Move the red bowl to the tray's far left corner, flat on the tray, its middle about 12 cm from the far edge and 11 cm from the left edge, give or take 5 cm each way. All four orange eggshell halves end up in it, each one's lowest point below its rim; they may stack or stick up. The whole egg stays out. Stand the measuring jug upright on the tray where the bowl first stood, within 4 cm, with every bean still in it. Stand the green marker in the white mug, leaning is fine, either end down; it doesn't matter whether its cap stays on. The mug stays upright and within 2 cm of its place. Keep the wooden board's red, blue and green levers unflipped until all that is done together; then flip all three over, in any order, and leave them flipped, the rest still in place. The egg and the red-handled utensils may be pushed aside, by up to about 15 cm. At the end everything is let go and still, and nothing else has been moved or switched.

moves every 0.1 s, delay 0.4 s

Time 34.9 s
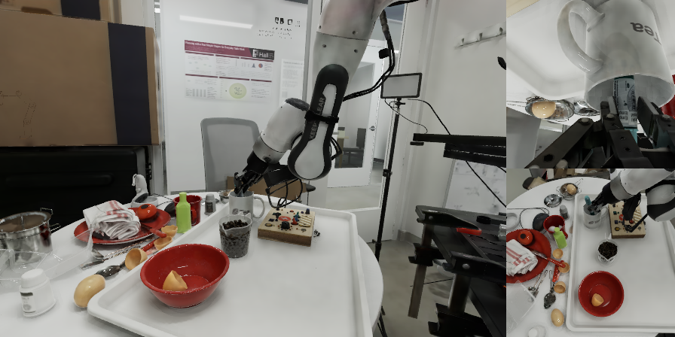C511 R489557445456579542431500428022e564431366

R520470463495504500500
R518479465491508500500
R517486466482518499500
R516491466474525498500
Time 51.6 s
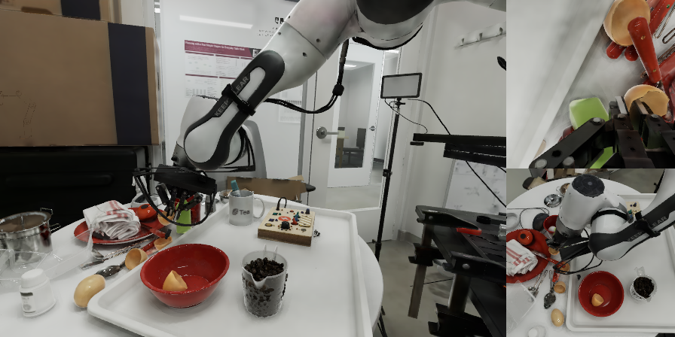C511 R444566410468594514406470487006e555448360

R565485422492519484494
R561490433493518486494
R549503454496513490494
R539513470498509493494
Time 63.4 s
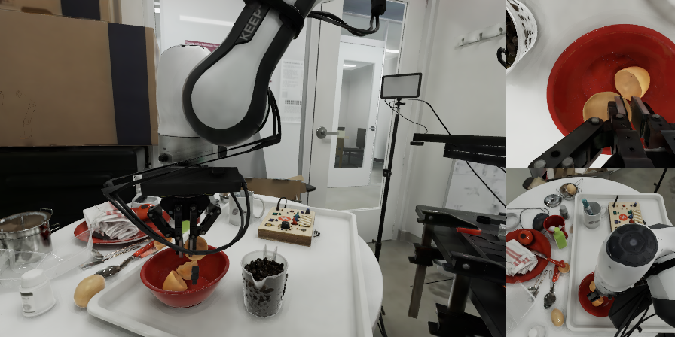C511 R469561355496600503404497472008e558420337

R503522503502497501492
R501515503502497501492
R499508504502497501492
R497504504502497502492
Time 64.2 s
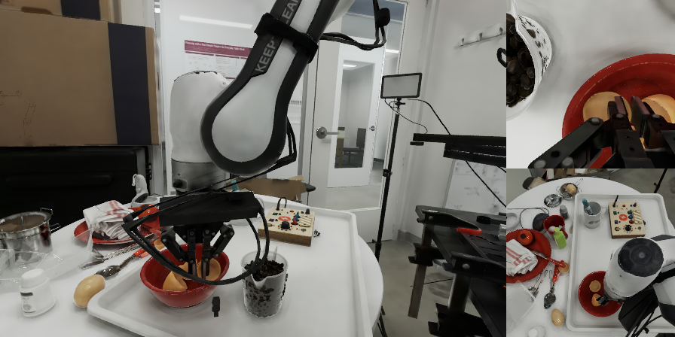C511 R476570352498600502404499471008e557423337

R501502503
R501500502
hold
hold
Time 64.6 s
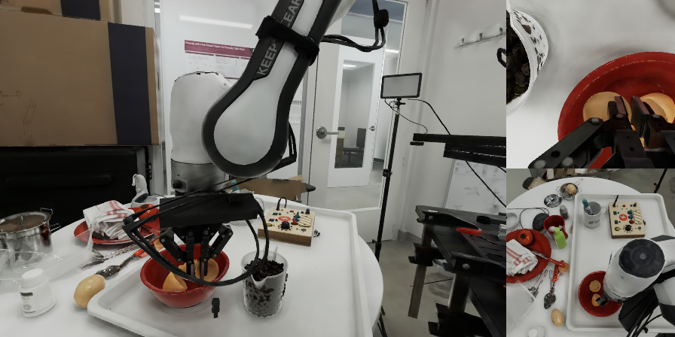C511 R475571352496600503405498469008e557423337

hold
hold
R501499499500500500514
R501499499500500500514
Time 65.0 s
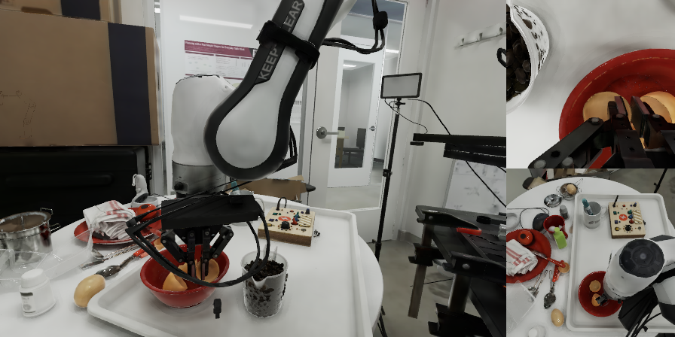C511 R475571353496600504405498468008e556423337

R501488499500500500513
R501477499500500500505
R497472506
R494469513
R494475519500495499500
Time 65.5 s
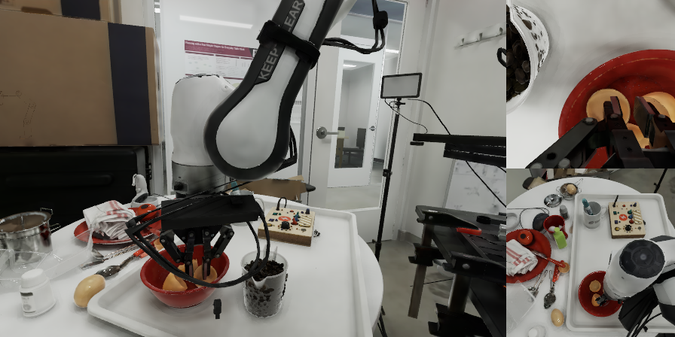C511 R475571353496600504405498468019e556423336

R493481521500490499500
R483487534502478501500
R473491544503468502500
R460494558504461504500
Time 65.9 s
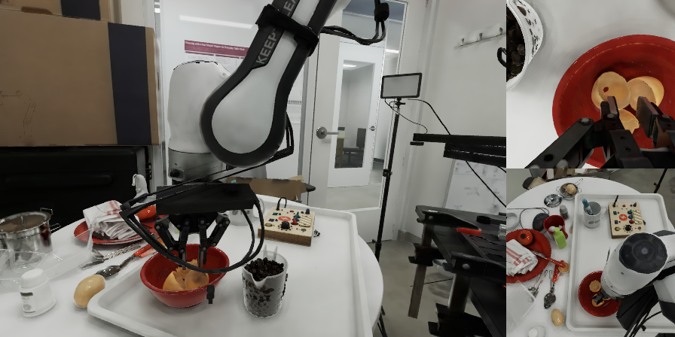C511 R472565355494600505406496467021e558421337

R450499568505457505500
R449505567506458505500
R451509560507459505500
R459511543505468504500
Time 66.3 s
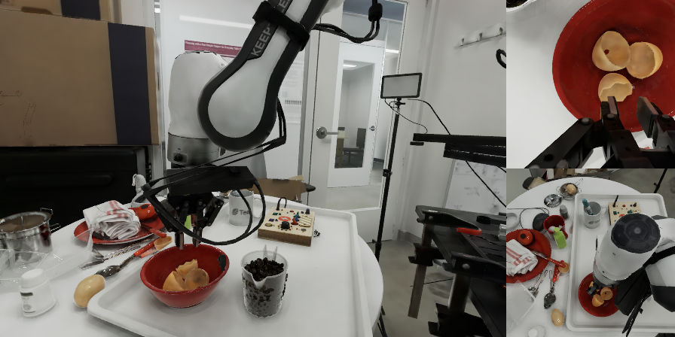C511 R468561363491599507413496451021e559420340

R466510529503477503500
R470512522501487502500
R473513521500493501500
R479518516499497500500
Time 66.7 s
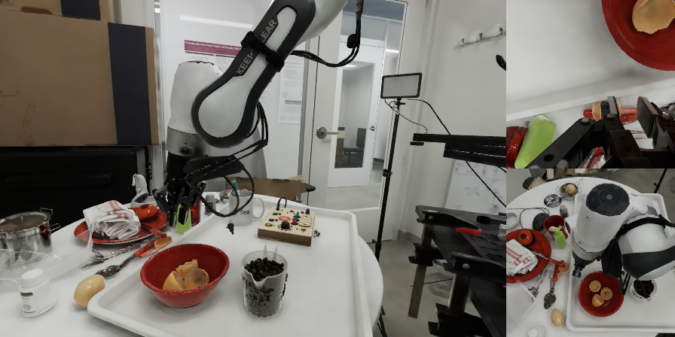C511 R455559385481598510446498416021e558429353

R484522512
R489518507
R492512505
R493505504
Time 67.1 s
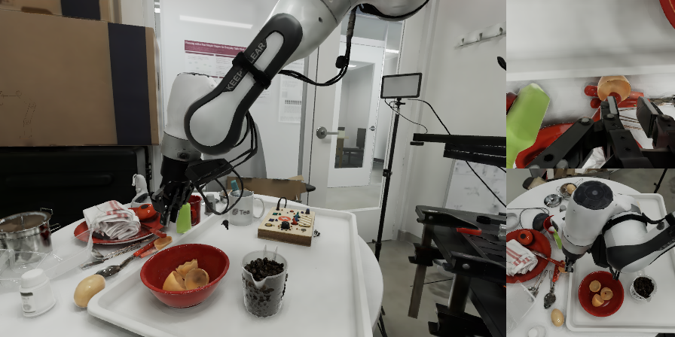C511 R448562391477597510459500409021e557437358

R494500504
R495499503
R497499503
R499501502
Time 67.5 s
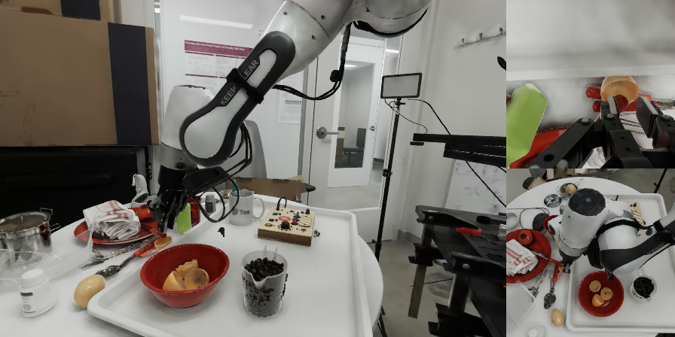C511 R446567393477597510460500408021e556443359

R500502501
R500502499
hold
hold
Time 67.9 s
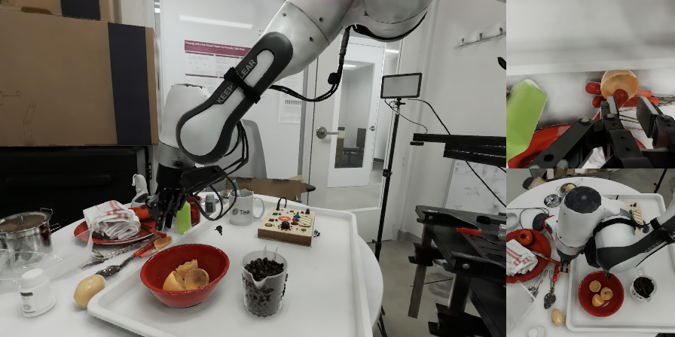C511 R444566394477597509460499408021e556445360

hold
hold
hold
hold
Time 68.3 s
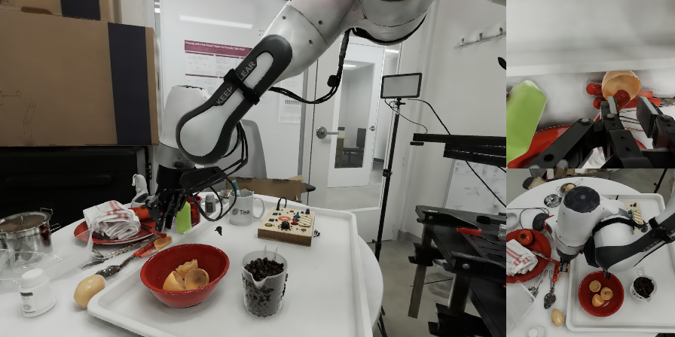C511 R444567394478597508460498408021e556446360

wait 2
R501499500500500500536
R501499500500500500536
R500506500500500500534
R499512501500500500525
R498518501500500500516
R497522502501500500507
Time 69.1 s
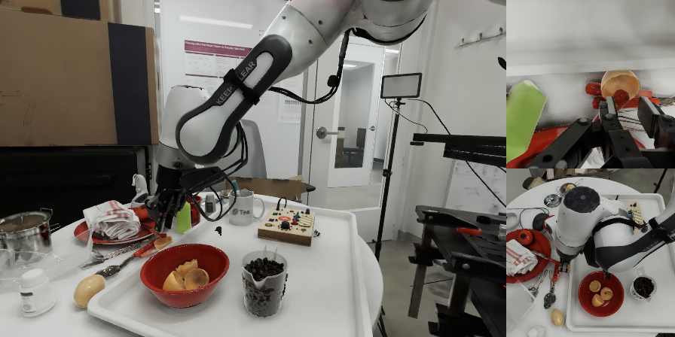C511 R444567394477597508460498408028e556446360

R495523502
R494522503
R493521503
R493520504
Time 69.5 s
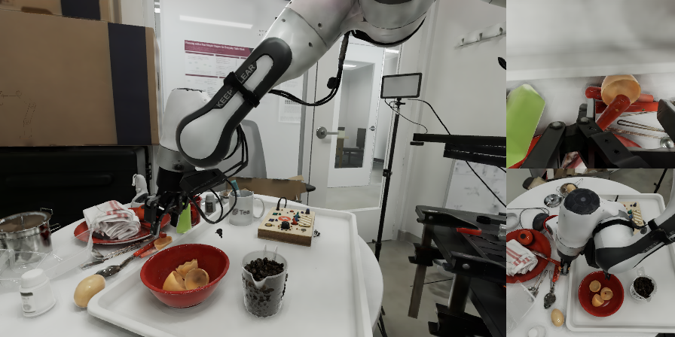C511 R445569394478597508460498408058e555447360

R493515504
R494510504
R494505504
R495503504
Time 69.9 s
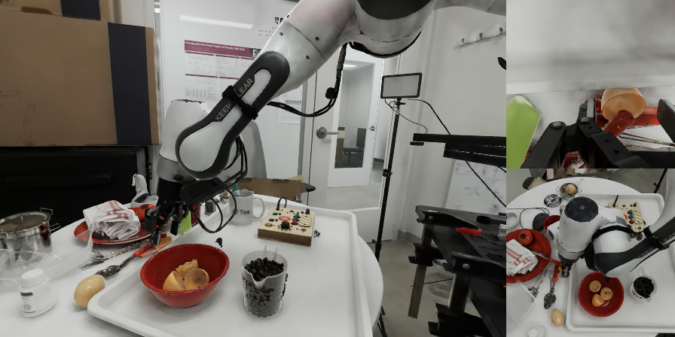C511 R445575393479597507460498408058e555452360

R496502503
R497503503
R498503502
R499502501
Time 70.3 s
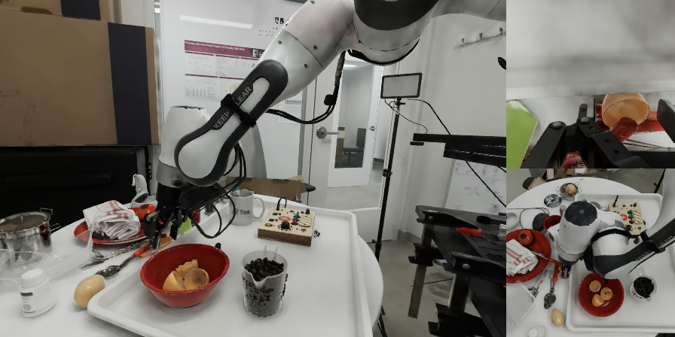C511 R444578394478597507460498408058e554455360

hold
hold
hold
hold
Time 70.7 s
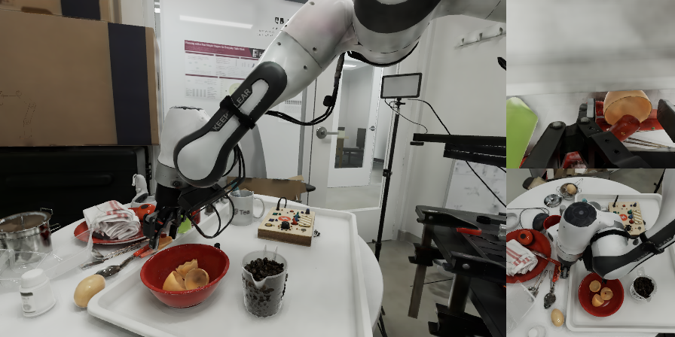C511 R443578394478597509460499408058e554456360

hold
R500500499499500500460
R500500499499500500460
R500500499499500500460
R500500499499500500460
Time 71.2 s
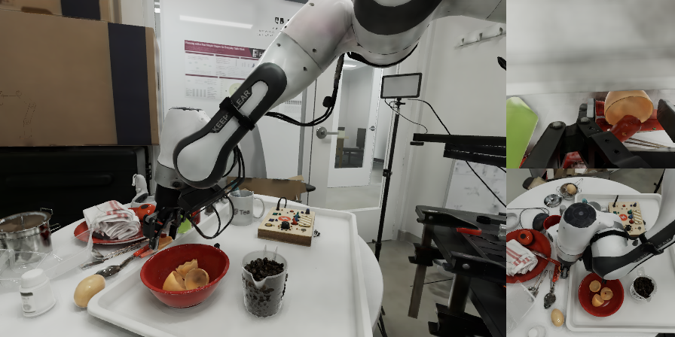C511 R443578395478597509460499408058e554456359

R500501499499500500460
R500501499499500500460
R500488499499500500460
R500474499
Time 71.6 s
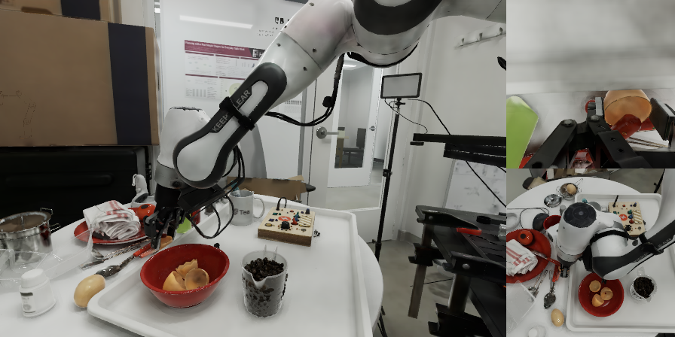C511 R443578395478597509460499408044e554456359

R502460495
R506449491
R519449473498499496490
R531453458496499492490
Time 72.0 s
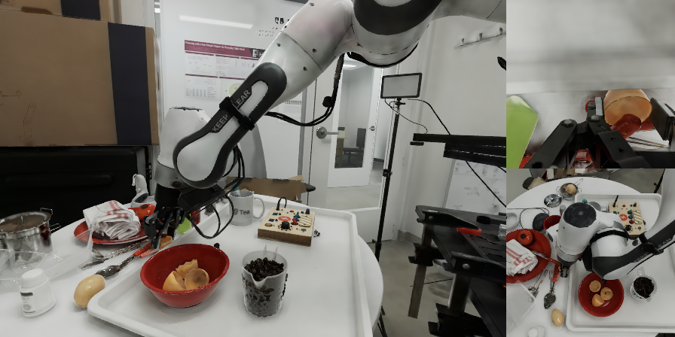C511 R443578395478597509460499408044e554456359

R544462438495498487490
R552469424495498484490
R554478423495498483490
R554483427495499484490
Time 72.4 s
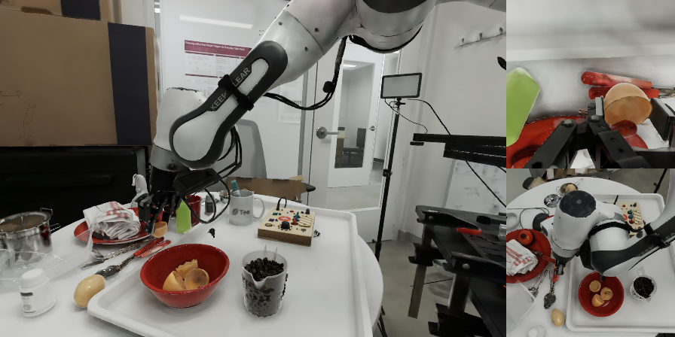C511 R440568394475596509461499408044e554450359

R546492446497500488490
R539499463498501492490
R530510481499502495490
R523518491500503497490
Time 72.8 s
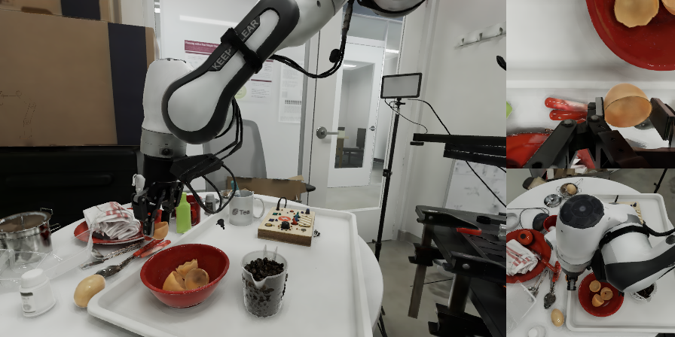C511 R449560373488599503466499406044e556435353

R516521497500503499490
R509523499
R506517500
R504510500
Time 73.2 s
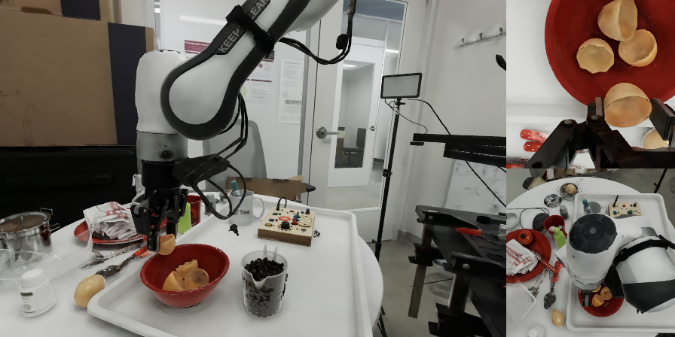C511 R457561361496600501468499405044e556430350

R502503500
hold
hold
hold
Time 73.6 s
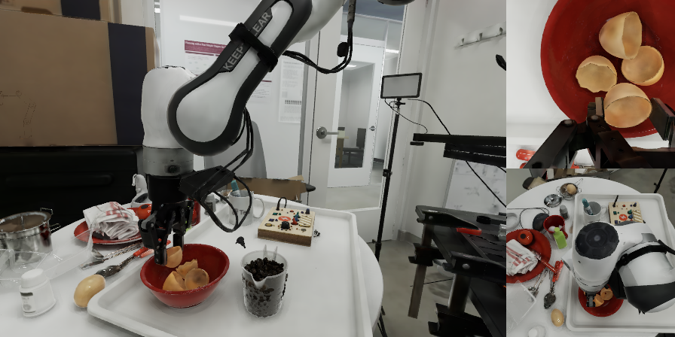C511 R460567361498600500467499406044e556432350

R503499500
R503499500
R504499500
R503498500
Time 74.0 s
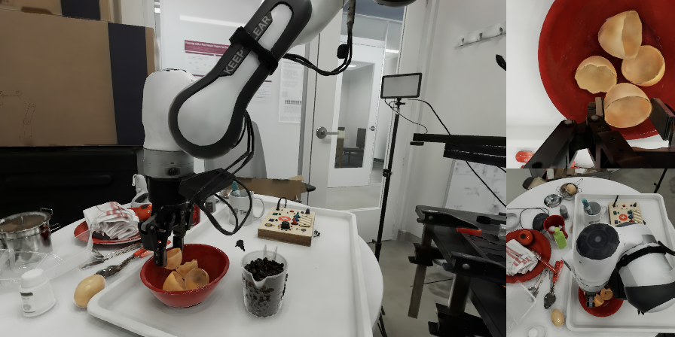C511 R459568361497600500466499406044e555432350

R503498501
R502497501
R501497501
R501498500
